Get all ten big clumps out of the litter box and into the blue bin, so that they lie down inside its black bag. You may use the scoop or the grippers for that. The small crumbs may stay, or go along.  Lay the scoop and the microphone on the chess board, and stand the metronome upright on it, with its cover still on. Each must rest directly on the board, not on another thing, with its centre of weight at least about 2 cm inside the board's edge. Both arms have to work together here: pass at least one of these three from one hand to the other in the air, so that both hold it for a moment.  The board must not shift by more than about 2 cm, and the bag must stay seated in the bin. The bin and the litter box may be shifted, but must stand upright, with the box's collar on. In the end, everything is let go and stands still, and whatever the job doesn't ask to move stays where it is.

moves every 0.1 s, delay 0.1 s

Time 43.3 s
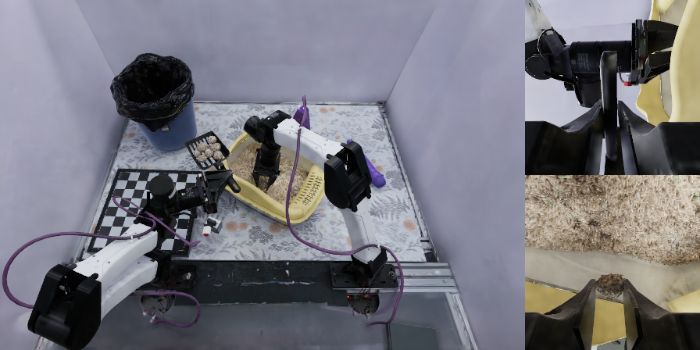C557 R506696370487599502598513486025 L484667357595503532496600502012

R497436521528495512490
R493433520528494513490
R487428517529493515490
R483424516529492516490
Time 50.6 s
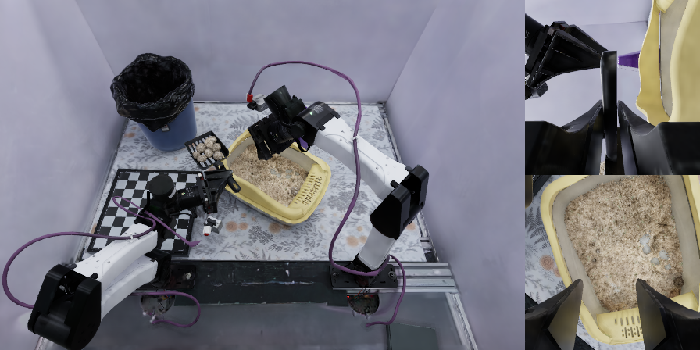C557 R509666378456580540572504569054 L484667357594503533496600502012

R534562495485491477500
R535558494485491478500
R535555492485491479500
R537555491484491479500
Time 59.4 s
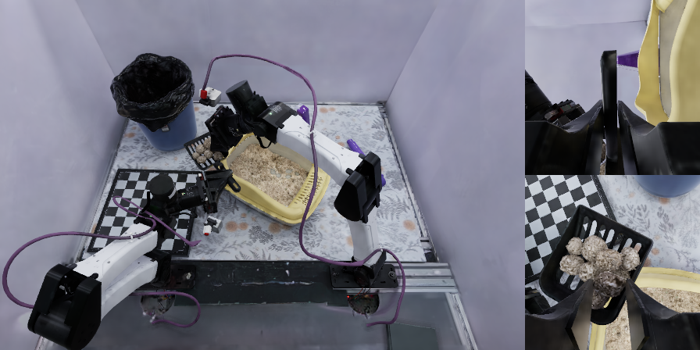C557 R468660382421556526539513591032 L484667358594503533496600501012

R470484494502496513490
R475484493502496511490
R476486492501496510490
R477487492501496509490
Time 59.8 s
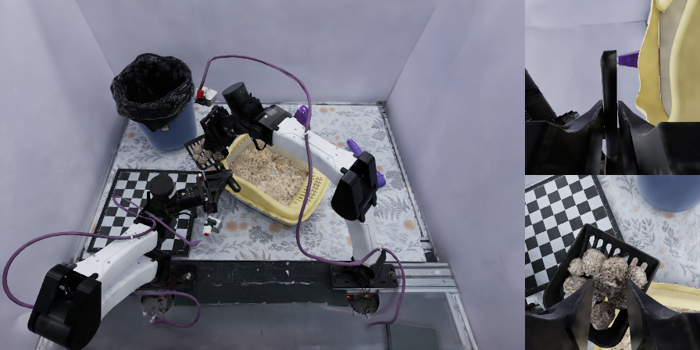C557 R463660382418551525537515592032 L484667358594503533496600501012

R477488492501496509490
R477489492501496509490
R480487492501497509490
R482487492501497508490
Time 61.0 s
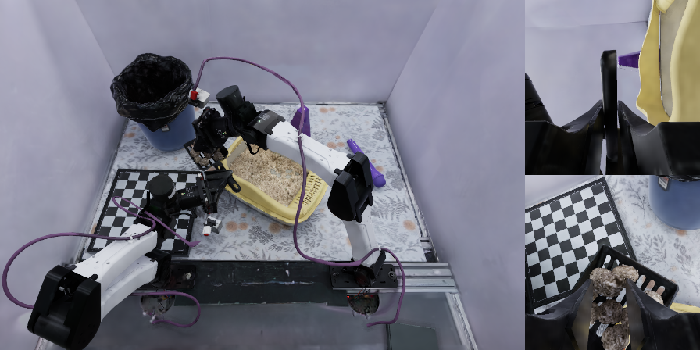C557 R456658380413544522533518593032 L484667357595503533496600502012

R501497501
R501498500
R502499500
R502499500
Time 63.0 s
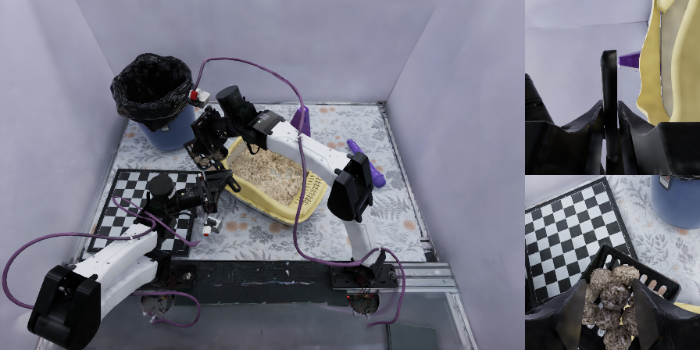C557 R456659380413545522533519593047 L484667357595503533496600502012

R534469514510514493491
R544465516511516492491
R537468512509512495492
R540475512507512494500
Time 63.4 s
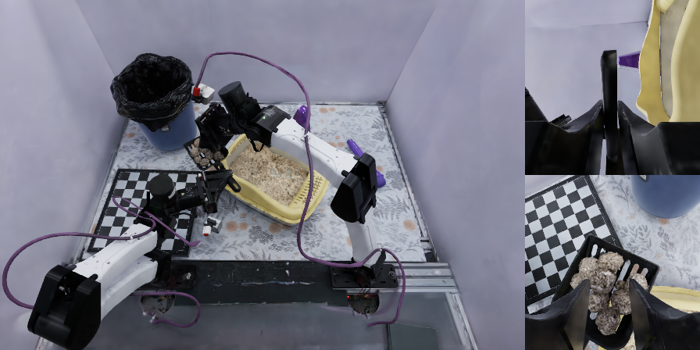C557 R463655382419549532543511590039 L484667357595503533496600502012

R544485517505513492500
R551496518503514489500
R555501517502515487500
R556504511501514486500
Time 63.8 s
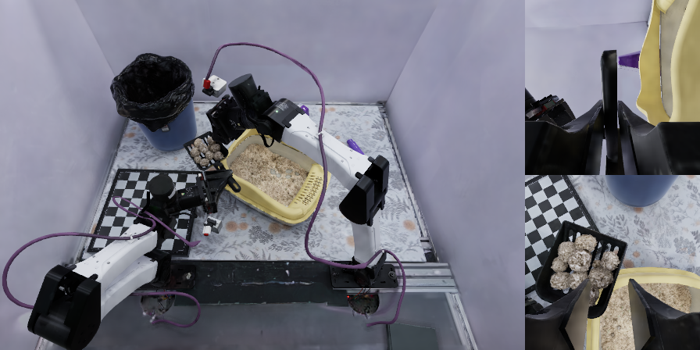C557 R475651386428554544554504584038 L484667357595503533496600502012

R555509507499513485500
R554516503498512484500
R553521502497512483500
R552525501496512482500
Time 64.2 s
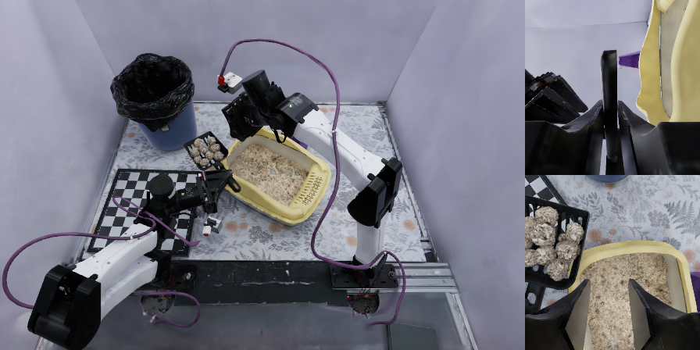C557 R487652388439562550562498579038 L484667357595503533496600502012

R550525500496511482500
R548526499496510481500
R548528498496510481500
R547530497496509480500
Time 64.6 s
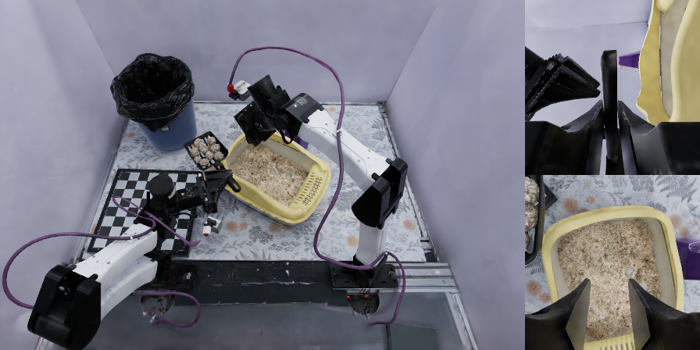C557 R499660388455573551568491573038 L484667357595503533496600502012

R546532497495508479500
R545533497495508478500
R544535498495507477500
R542541499494506475500
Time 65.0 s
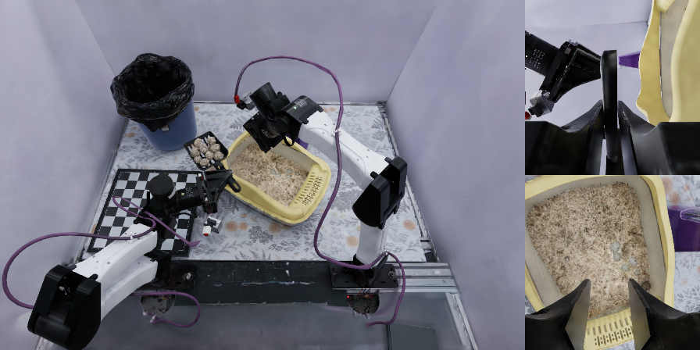C557 R508666387469581550570483569038 L484667357595503533496600502012

R542545499493505474500
R541548501493505473500
R541552501492504471500
R541551502492503471500
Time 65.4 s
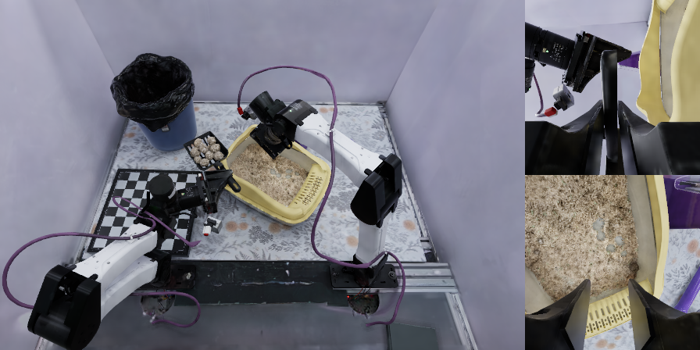C557 R516675387487587548568473568038 L484667357595503533496600502012

R541548502493502471500
R542546503493502470500
R542544503493501470500
R542543503493500469500
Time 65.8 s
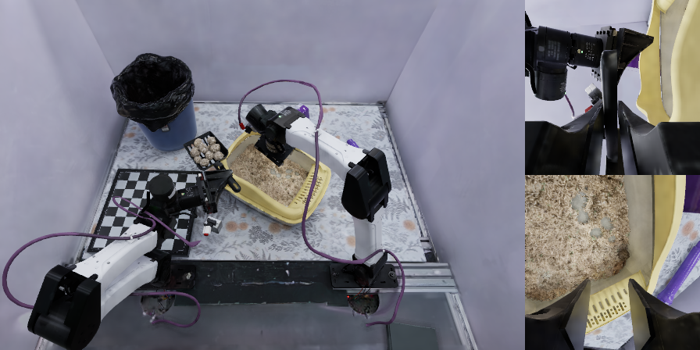C557 R523686388506590543562462569038 L484667357595503533496600502012

R544542503493499468500
R542541502493498468500
R539538502493498470500
R533530500494498476500
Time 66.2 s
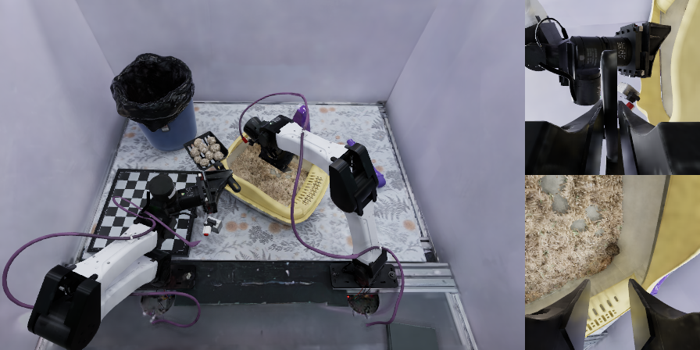C557 R530697390526588540551453572038 L484667357595503533496600502012

R530525499495498479500
R527521499496499481500
R524519500497499482500
R523521499496499483500
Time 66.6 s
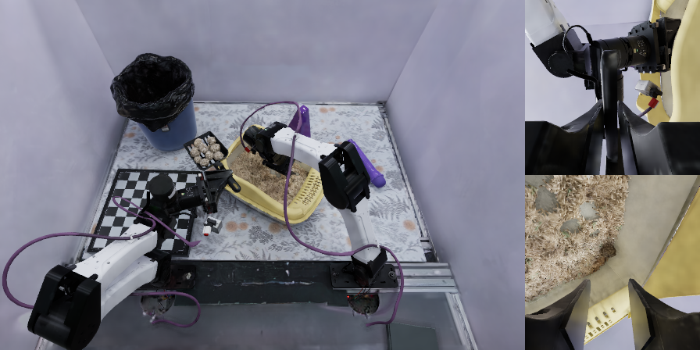C557 R535704391538585538542448575038 L484667357595503533496600502012

R520516498497500486500
R519514497497500488500
R517513497497500489500
R517516496497500489500
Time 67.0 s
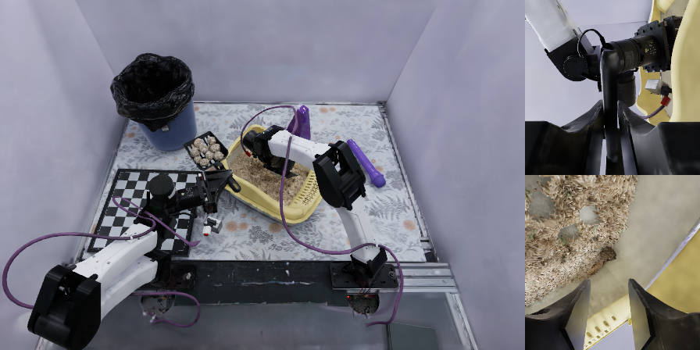C557 R536707391541583538539447575038 L484667357595503533496600502012

R517518496496500489500
R517518495496500489500
R516514496496500490500
R516511496497500490500
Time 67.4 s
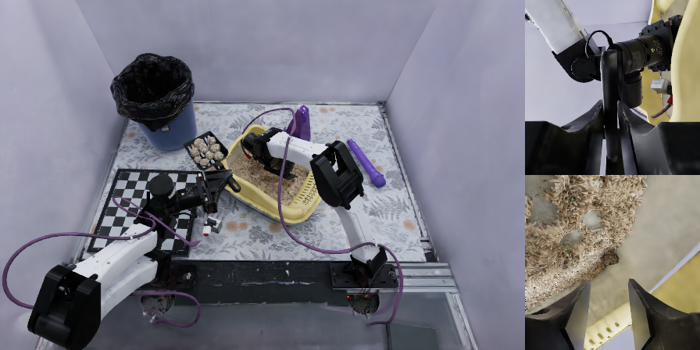C557 R537709391543583537537447576038 L484667357595503533496600502012

R516508496497500491500
R516508496497500491500
R515508496497500491500
R515508496498500491500
R514507496498501492500
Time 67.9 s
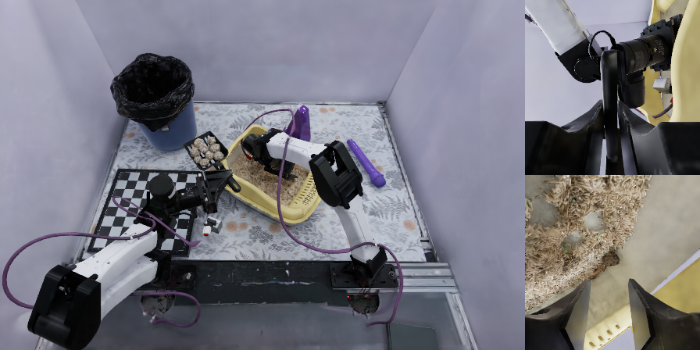C557 R538710391545581536536446576038 L484667357595503533496600502012

R511504497498501494500
R507500499499501497500
R503497499
R501497499
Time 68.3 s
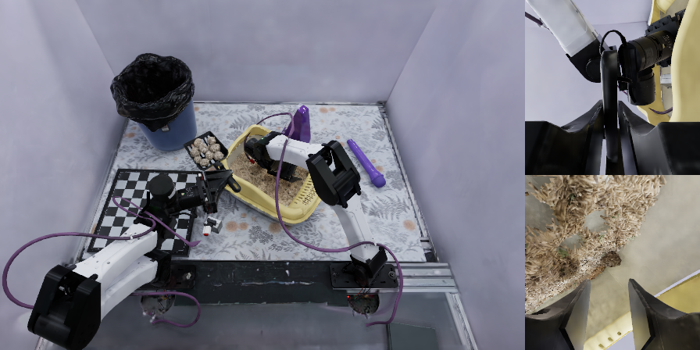C557 R541712390550579535533446577038 L484667357595503533496600502012

R499498498
R499498499
R498498500
R498499500
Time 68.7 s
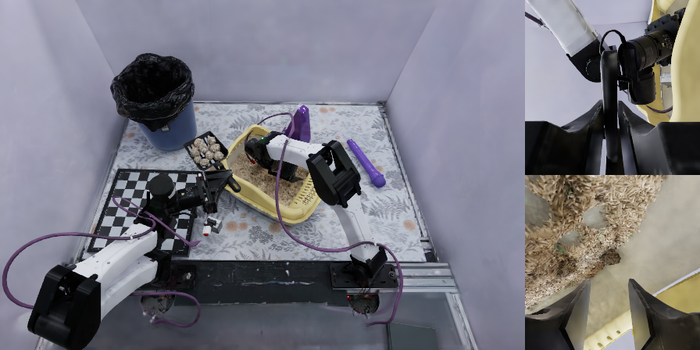C557 R541712390550579534533446577038 L484667357595503533496600502012

R498499500
R498499500
R498499500
R498499500
R498499500
R498499501
R502503505502499502500
R505508510504499503500
R510512511504499503500
R515512512504499503500
R516508511503500503500
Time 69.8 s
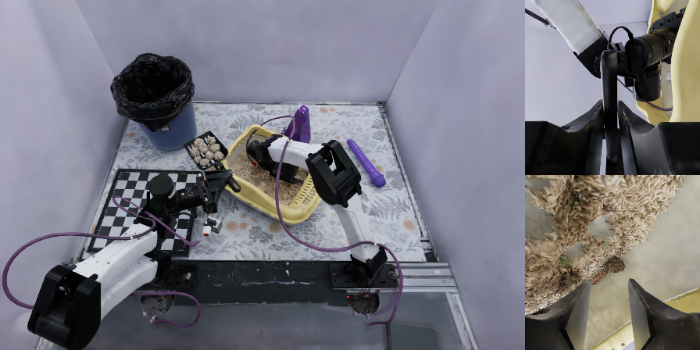C557 R544717391550579534533446578038 L484667357595503533496600502012

R516504508503500503500
R509500507504500503500
R505501506503500503500
R501501507503499503493
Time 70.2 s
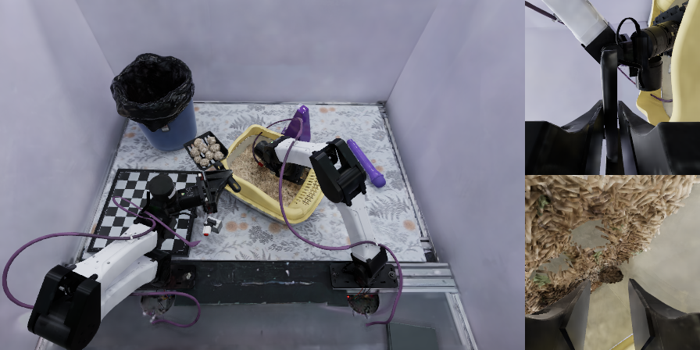C557 R548718391551579534533446577038 L484667357595503533496600502012

R502502506502500502493
R502502505502500502465
R501501505502500502469
R501501504501500502478
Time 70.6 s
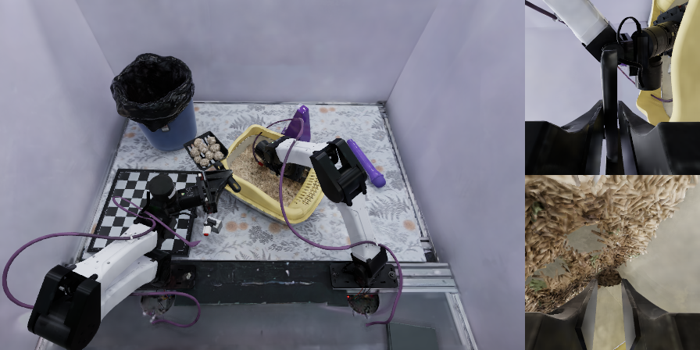C557 R548718392550579535532445577021 L484667357595503532496600502012

R501502503501500502480
R501502503501500502480
R501501502501500502480
R496496500
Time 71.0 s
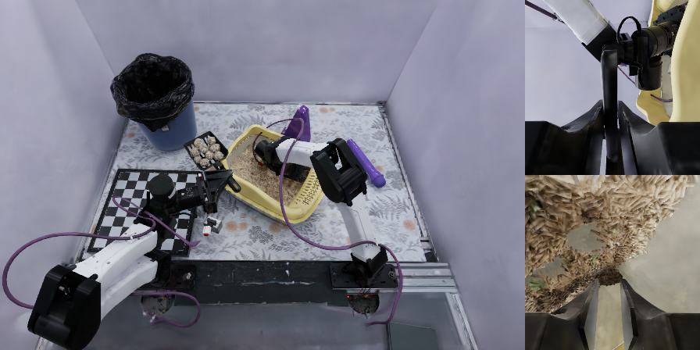C557 R548718392550579536532445577021 L484667357595503532496600502012

R490491498
R484486495499501501490
R477480494499501501490
R476479493
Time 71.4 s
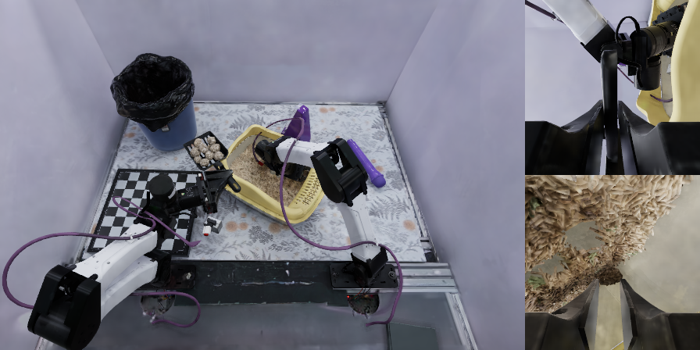C557 R547716393549579536534445576020 L484667357595503532496600502012

R476483489498500499490
R484492486496499497490
R490497488496500497490
R494502490496500497490
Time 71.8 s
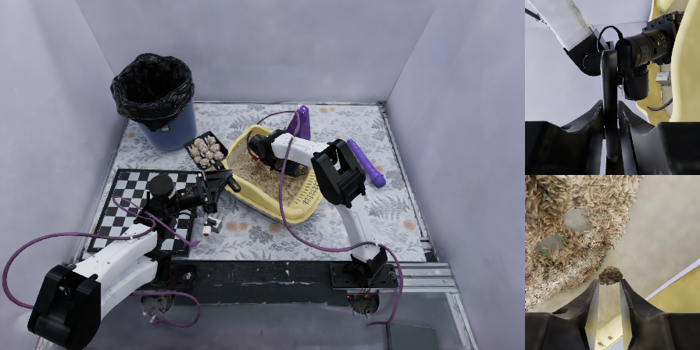C557 R543711392548580537534444576020 L484667357595503532496600502012

R495503492497501497490
R493503494497500498490
R493503495
R493503495
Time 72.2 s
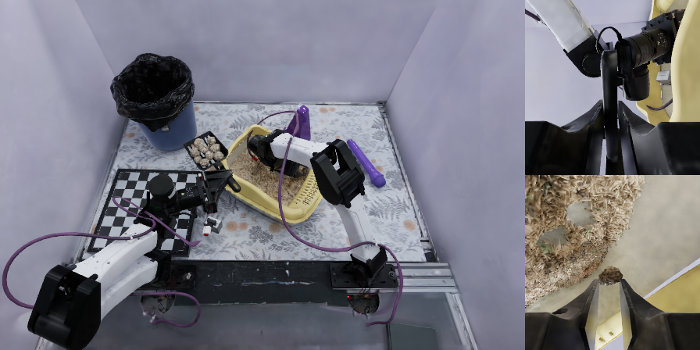C557 R543711392549580535534445576020 L484667357595503532496600502012

R496502495
R498501497
hold
hold
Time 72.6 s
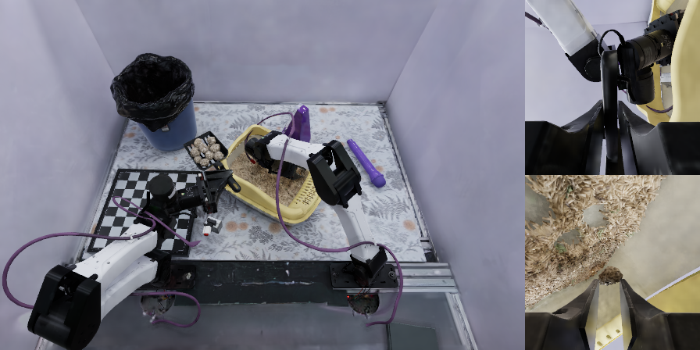C557 R541712390550580534533446578020 L484667357595503532496600502012

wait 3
R494493501502501505490
R488485501503502510490
R478474501505503518490
R471462501507503523490
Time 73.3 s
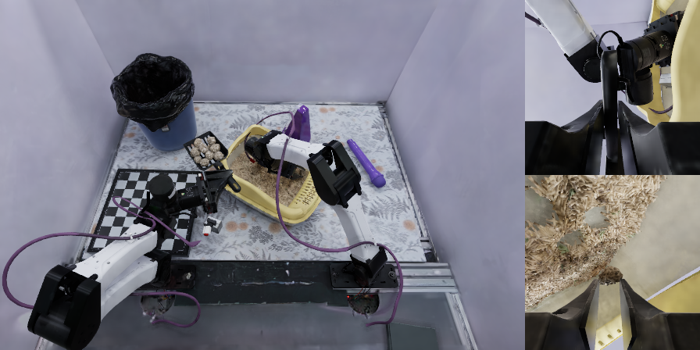C557 R540712390548581533535447577019 L484667357595503532496600502012

R466449501510503528490
R462438502512502530490
R459432501513500531490
R457432501513499531490
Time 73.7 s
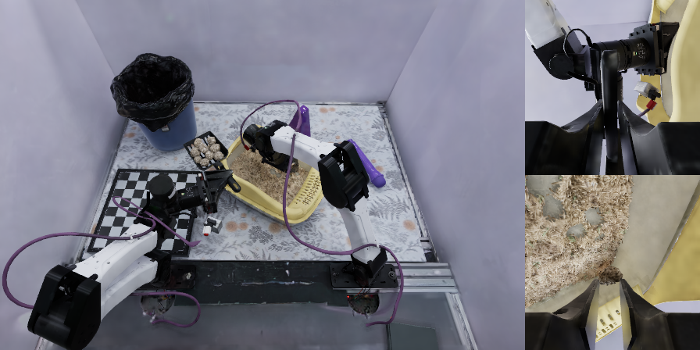C557 R531701391530588538549452573019 L484667357595503532496600502012

R457432499513497530490
R456431499514495529490
R454429499515493528490
R452426500517492528490
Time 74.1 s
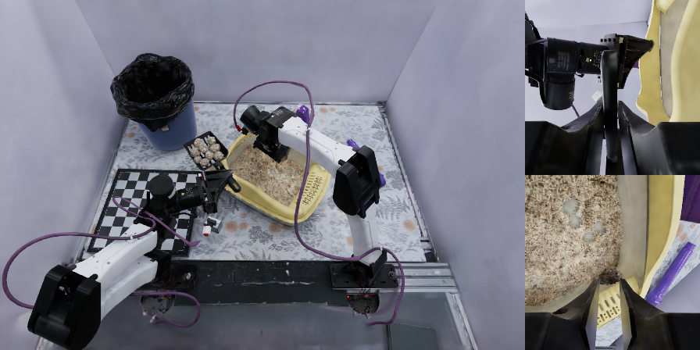C557 R519683390505588547559459570019 L484667357595503532496600502012

R451430501517492526490
R453434502517492525490
R455441502516492523490
R456445502516492521490
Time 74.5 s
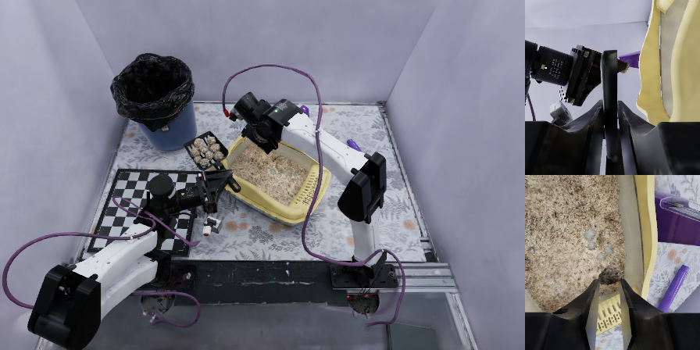C557 R507669390485581556561462570019 L484667357595503532496600502012

R455446501516491521490
R452445500516490522490
R450448499515490522490
R448449499515489522490
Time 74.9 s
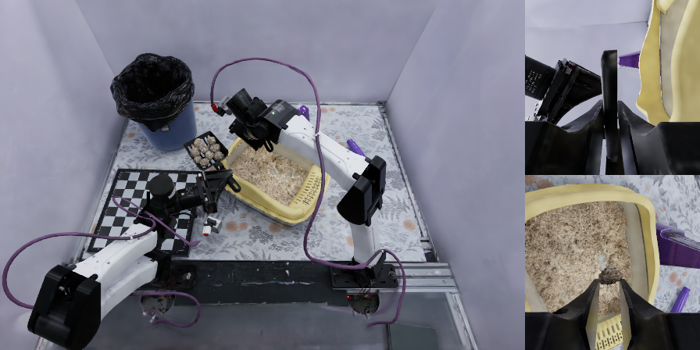C557 R497663389473575560560464571019 L484667357595503532496600502012

R446452498514488522490
R444458497512488522490
R444466496510487521490
R446473497508487520490
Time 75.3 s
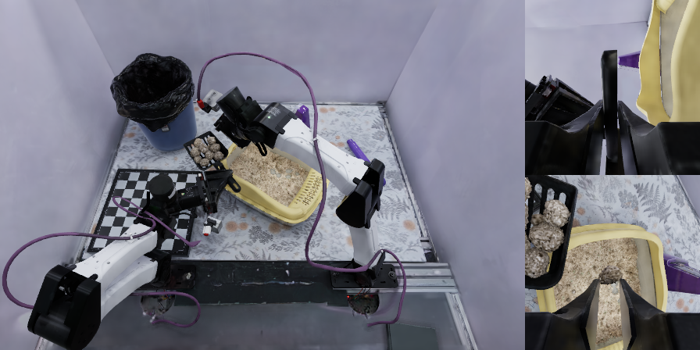C557 R483655386455565562558468575019 L484667357595503532496600502012

R454480499507488517490
R460488500505489515490
R465492500503490514490
R469495499502490513490
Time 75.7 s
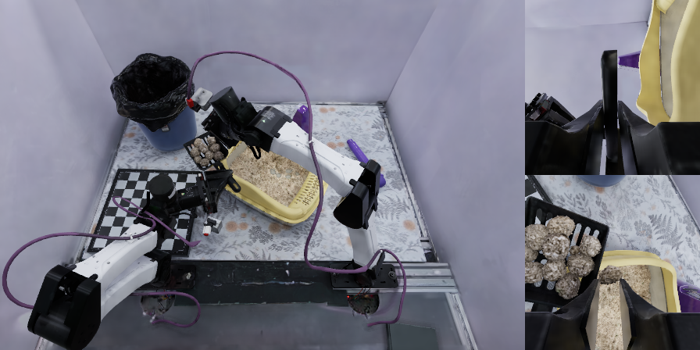C557 R473653385443558559555474579019 L484667357595503532496600502012

R472500498501490511490
R477500499502492509490
R480500500501493509490
R481499501501494508490
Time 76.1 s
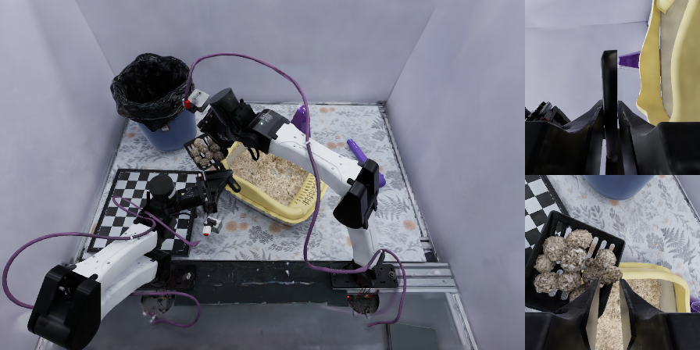C557 R469654383438556554552478583019 L484667357595503532496600502012

R482500501501494508490
R483501502501494508490
R485501502501494508490
R487498503501496508490
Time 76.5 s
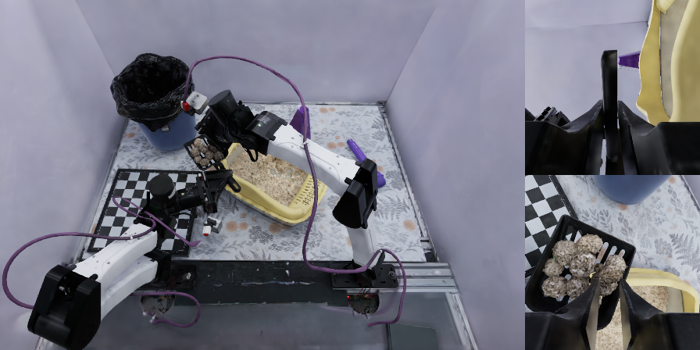C557 R467656382434556550548481585019 L484667357595503532496600502012

R489495504502497507490
R491492505503498507490
R492493506503499506490
R493494506503499506490
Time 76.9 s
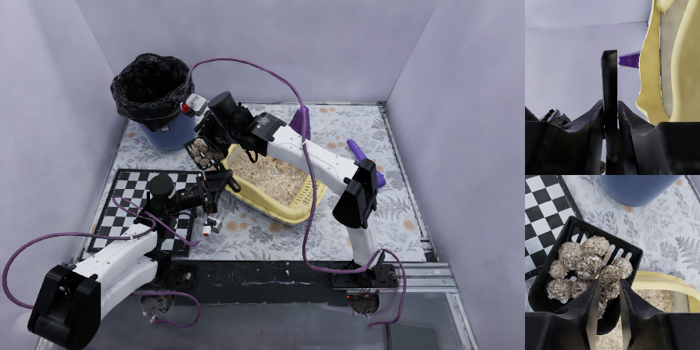C557 R465657382432555548547482587019 L484667357595503532496600502012

R493494505503499506490
R494494505502499505490
R495491504502499505490
R497488504503500504490
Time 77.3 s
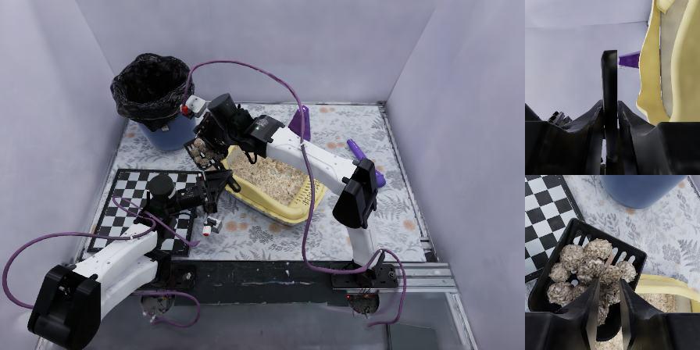C557 R464658382430554547546483587019 L484667357595503532496600502012

R499491504502500503490
R501494503
R502496501
R502497500
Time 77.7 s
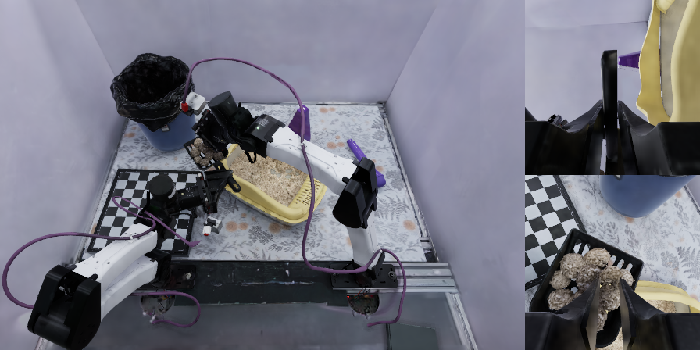C557 R463656383429551548547483587019 L484667357595503532496600502012

R501497499
R501498499
R501498498
R501498499
R501498499
R501498499
R501498499
R501498499
R501498499
R501497499
R500497499
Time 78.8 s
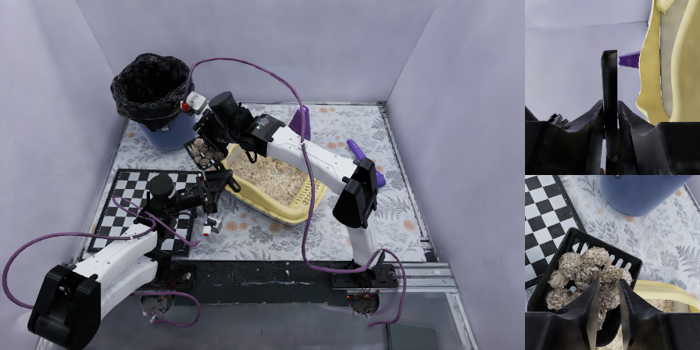C557 R463657383429552548547483587019 L484667357595503532496600502012

R500496499
R500496500
R500496500
R499496500
R500497500
R500497500
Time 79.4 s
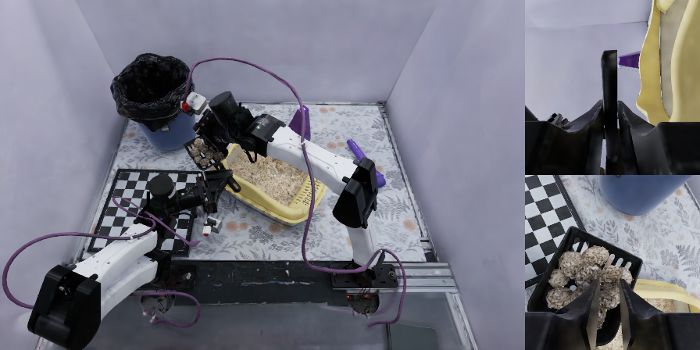C557 R464656383429552548547483587019 L484667357595503532496600502012

hold
hold
R500499499500500500530
R500499499500500500530
R500499500500500500528
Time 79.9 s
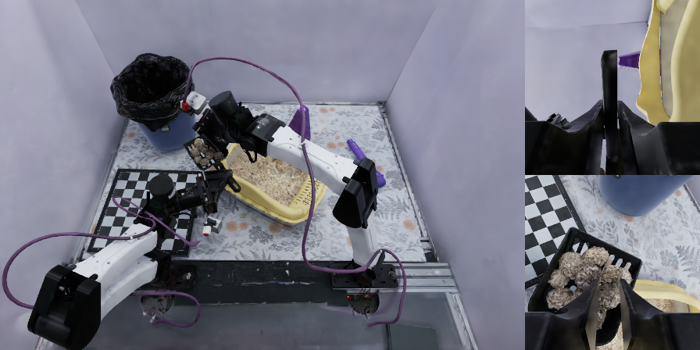C557 R463656383429552548547483587045 L484667357595503532496600502012

hold
hold
hold
hold
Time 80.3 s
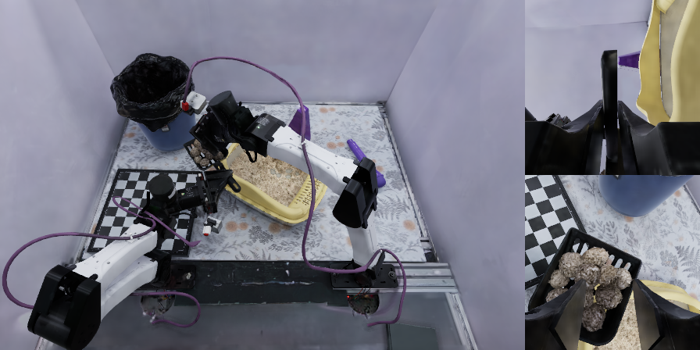C557 R463656383429551548547483587047 L484667357595503532496600502012

R512495500499501500511
R524490500498502500511
R537487500497503500509
R547489501496504500500
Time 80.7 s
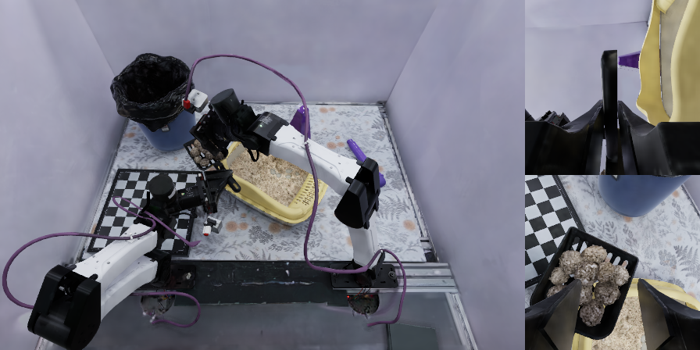C557 R467651383428550549548484586058 L484667357595503532496600502012

R550499501494504498500
R547509500492504496500
R545519500491504495500
R545525500490504494500
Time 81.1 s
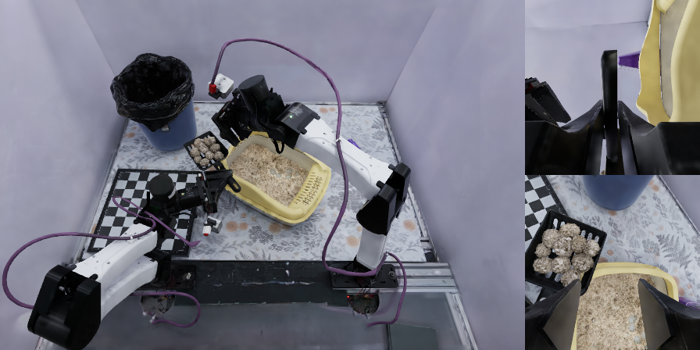C557 R483644384430549552552486584058 L484667357595503532496600502012

R543527499490504494500
R544525500491504495500 L499495504500499500490
R544525500492503495500 L498489508500498500490
R542527500492503495500 L498485511
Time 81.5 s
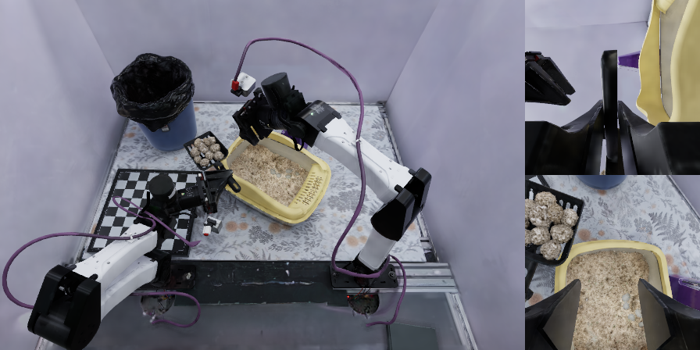C557 R495645385434553553556489582058 L484667357595503532496600501012

R539528502492503495500 L495474518501496500490
R536530502493502495500 L493468523500494500490
R526530501493501495500 L493472521500494500490
R526531501493501495500 L492471522499494500490
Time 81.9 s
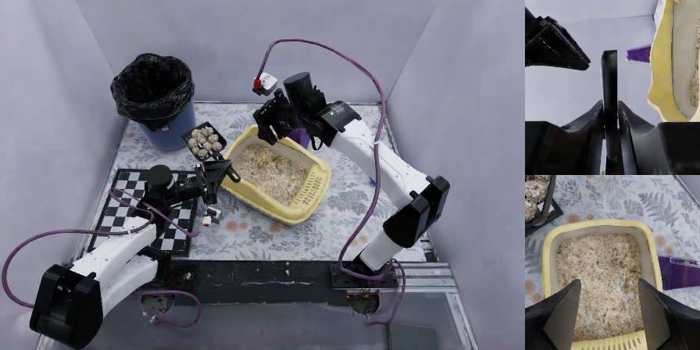C557 R508647386437556554560491579058 L484659362594502535497600503012

R526529501493501495500 L491473524498494501490
R525529501494501495500 L491476524497494501490
R531531502493502495500 L490473527498493501490
R533533502493503495500 L490474528498492501490
